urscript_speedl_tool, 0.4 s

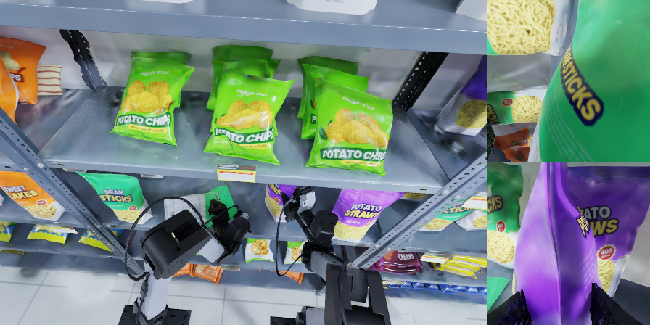R 175 669 451, -40 3 92, 92 -2 40, 39. L -87 812 454, -38 26 89, 9 96 -25, 93. Camera 865, 2 75 66, 100 -3 0

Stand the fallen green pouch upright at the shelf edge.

speedl(in_tool([0.000, 0.000, 0.000, 0.00, 0.00, 0.00]), a=5) # right
rq_move(255) # right
speedl(in_tool([0.000, -0.011, -0.004, 0.07, 0.00, 0.00]), a=5) # left
rq_move(59) # left
